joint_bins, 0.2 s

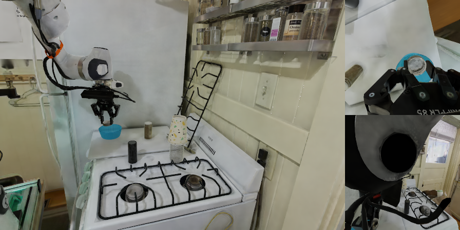R joints 23 8 22 -130 -3 139 -11, 377 387 142, 2 3 -100, -85 53 0, 42. Camera 252 -535 496, 45 83 -33, 89 -46 5

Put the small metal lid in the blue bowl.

136 147 123 141 120 133 144 6
